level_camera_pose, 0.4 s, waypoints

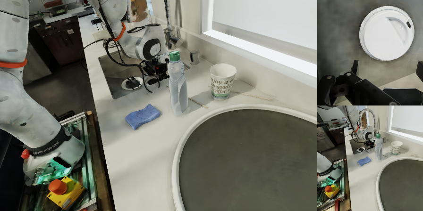R -62 546 752, -1 100 -1, -41 0 91, 88. Camera 415, -12 67 73, 98 18 0
R484637438499600499459500591088

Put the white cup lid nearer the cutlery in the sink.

R486630438500600499459501591080
